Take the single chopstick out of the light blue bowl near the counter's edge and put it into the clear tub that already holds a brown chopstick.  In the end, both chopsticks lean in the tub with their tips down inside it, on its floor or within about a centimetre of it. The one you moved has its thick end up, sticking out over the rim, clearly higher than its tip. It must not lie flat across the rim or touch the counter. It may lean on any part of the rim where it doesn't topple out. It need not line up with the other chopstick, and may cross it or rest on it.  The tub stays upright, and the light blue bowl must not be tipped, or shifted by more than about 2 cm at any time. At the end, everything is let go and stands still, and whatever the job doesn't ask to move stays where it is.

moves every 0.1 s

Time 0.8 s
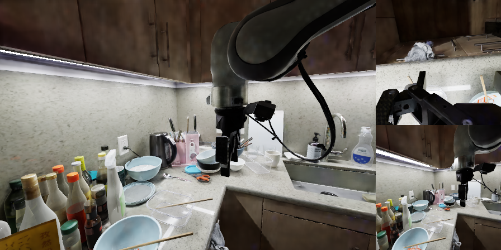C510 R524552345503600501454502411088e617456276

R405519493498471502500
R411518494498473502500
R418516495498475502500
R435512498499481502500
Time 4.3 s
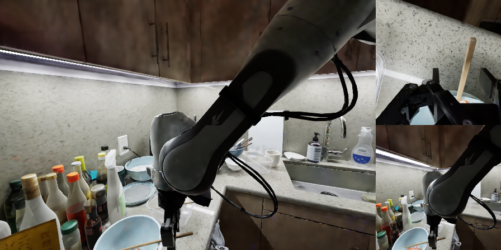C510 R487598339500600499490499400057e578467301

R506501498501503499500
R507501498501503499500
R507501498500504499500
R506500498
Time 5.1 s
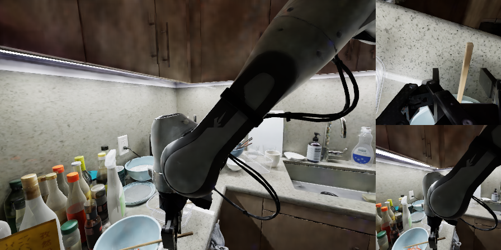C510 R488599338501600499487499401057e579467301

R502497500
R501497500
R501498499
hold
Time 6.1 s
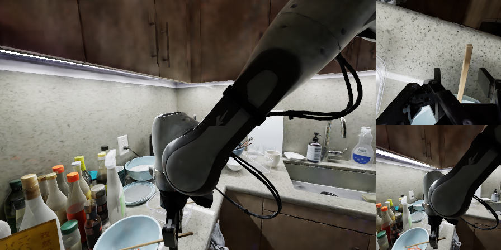C510 R488598338501600500487500401049e579466301

R499501500500500500460
R500501500500500500460
R500501500500500500465
R500501500500500500474
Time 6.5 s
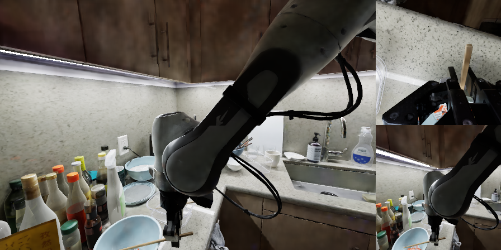C510 R488598338501600500487500401013e579466301

R499501500500500500483
R499500500500500500492
R499500500500500500494
R499500500500500500494
R499500500500500500494
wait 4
R500495500
R501489500
R502473500
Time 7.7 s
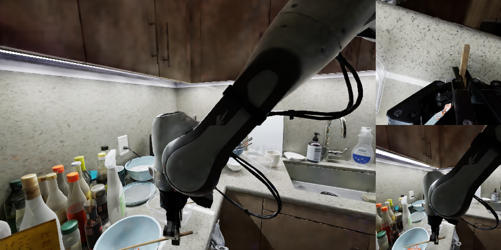C510 R488597338500600500487500401006e580466300

R504458500
R509440504
R513427509
R522439529499504500494
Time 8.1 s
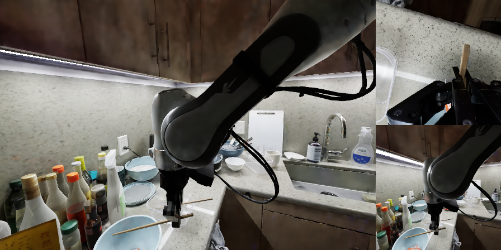C510 R489582340500600501485501401006e586462297

R529455548499508500494
R534481564498511500494
R535499571497511500494
R531512569497512500494
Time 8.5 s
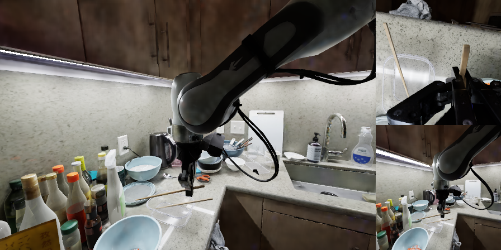C510 R500574359500600502472502404006e592461297

R526519565497512500494
R514529548498508500494
R505536535498503501494
R497535520
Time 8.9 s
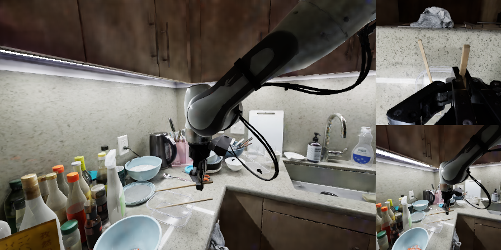C510 R508582373501600501462501407006e590463302

R493529511
R492518507
R493508506
R493503506
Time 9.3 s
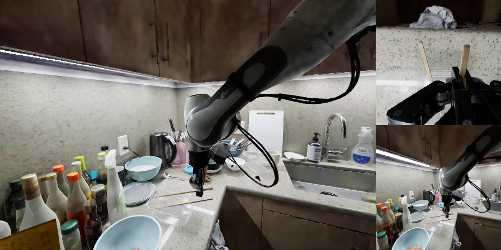C510 R508587374501600501462501407006e587464305

R494501505
R494501505
R495501504
R496502504
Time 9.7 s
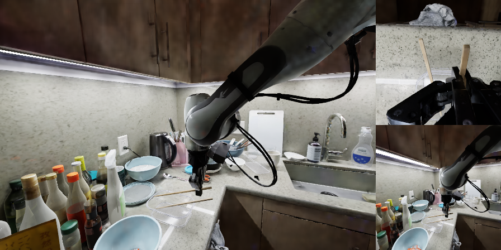C510 R507587374500600500463500407006e587465306

R497502503
R497502502
R498501500
R498500499
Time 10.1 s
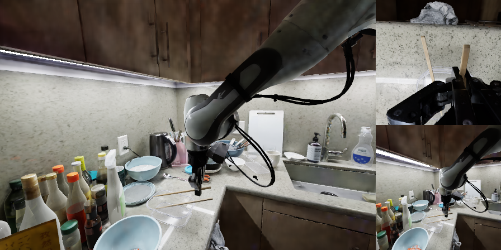C510 R506588375500600500464500407006e586465307

hold
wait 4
R501504498
R502509498
R502519496500502499494
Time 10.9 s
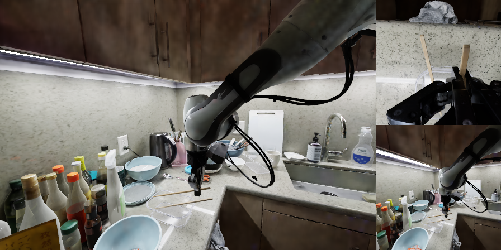C510 R506588375499600500464500407006e585466307

R503528495500503499494
R503533495500503499494
R503534495
R503531495
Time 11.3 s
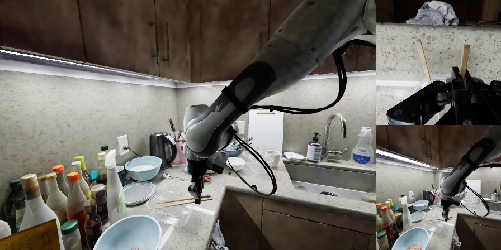C510 R506597375500600499464499407006e583468310

R503526496
R502521496
R502517496
R502512496
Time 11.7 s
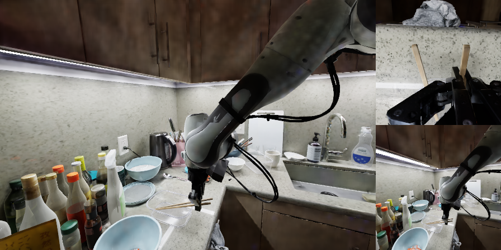C510 R506603375500600499463499407006e580470312

R503509496
R503505496
R503503497
R503502497
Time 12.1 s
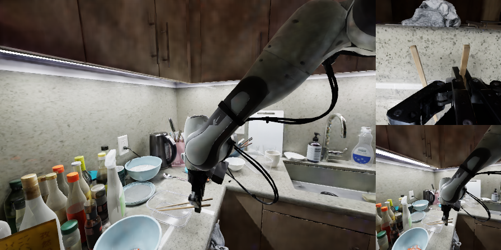C510 R506604375500600499463499407006e580470313

R503502496
R503502496
R503502497
R503501497
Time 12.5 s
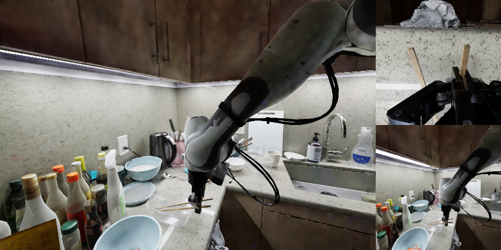C510 R506605374499600499462499408006e580470313

R503500498
R503499499
R504499499
R504499500
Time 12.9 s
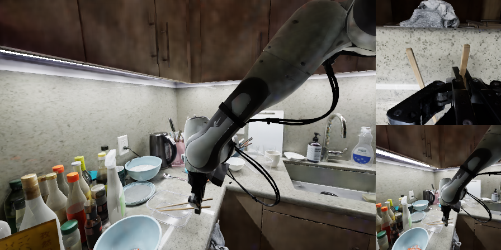C510 R506605374500600500462499408006e579470312

R504499500
R503498500
R502498500
R502498501
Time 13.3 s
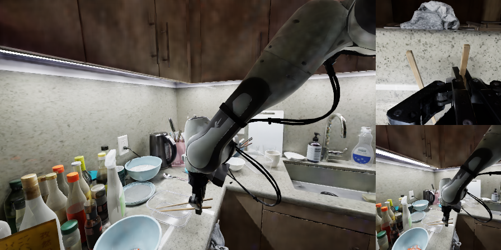C510 R506605374500600500462500408006e580470312

R501498501
R500498501
R499498501
hold
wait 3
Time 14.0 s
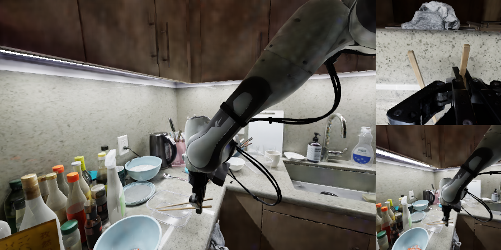C510 R507605374500600500462500408006e580470312

hold
R500500500500500499520
R500500500500500499520
R500500500500500500518
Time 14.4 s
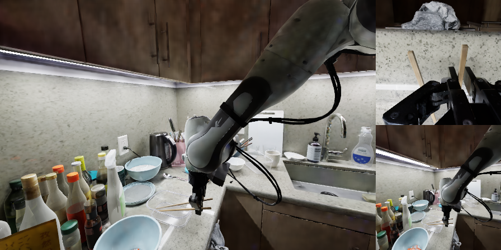C510 R507605374500600500462500407020e580470312

R500500500500500500510
hold
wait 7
R500495501
R500490501
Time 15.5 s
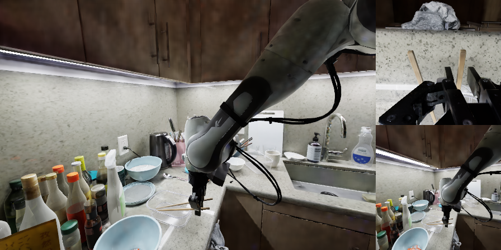C510 R507604374500600500462500407026e580470311

R500477500
R500466500
R503451499500500500521
R507441497500500500521
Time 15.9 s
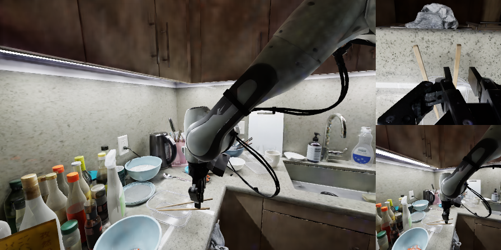C510 R507595374501600500462501408033e584467308

R512442495499500500540
R516448493499500501539
R515463493499500501540
R513476493499499501533
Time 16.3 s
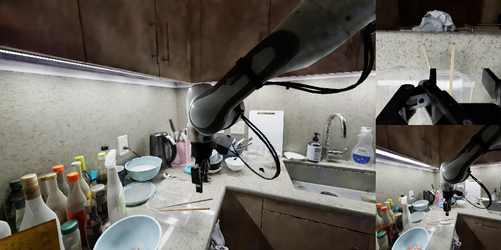C510 R510579373501600501461501408067e591462302

R509491494499499501524
R506499495499499501516
R503503496499499501508
R502504497
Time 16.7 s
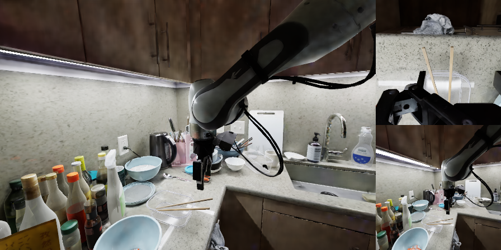C510 R512577372502600501461501408088e593461300

R501503498
R501503498
R500502499
hold
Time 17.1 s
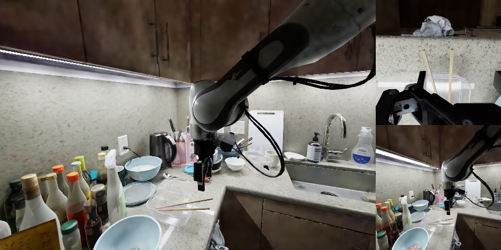C510 R513577372502600500461501408088e593461300

R498500499
R497500499
R497500499
R497500499
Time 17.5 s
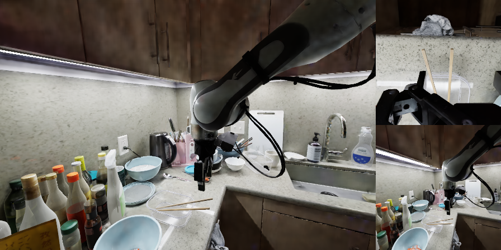C510 R513577372501600500462501408088e594461300

R498500499
hold
hold
hold
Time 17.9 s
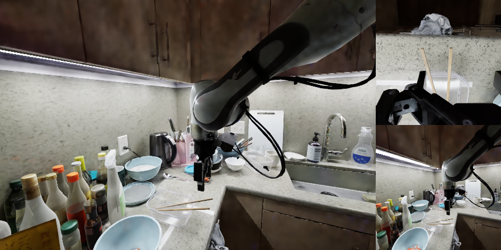C510 R512577371500600500462500408088e594461300

hold
hold
hold
hold
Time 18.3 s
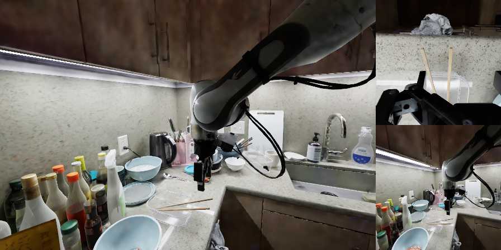C510 R512577371500600500462500408088e594461300

hold
hold
hold
hold
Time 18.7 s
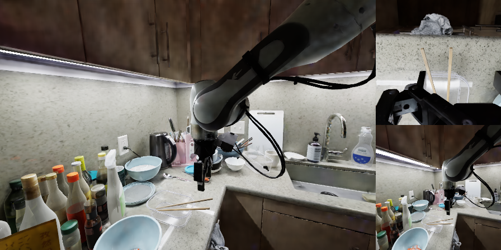C510 R512577371500600500462500408088e594461300

hold
hold
hold
hold
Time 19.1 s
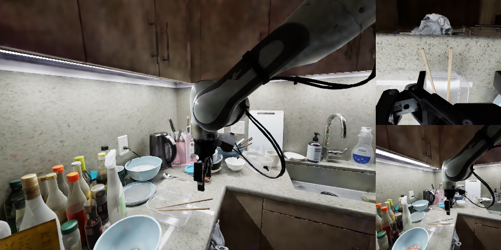C510 R512577371500600500462500408088e594461300

done
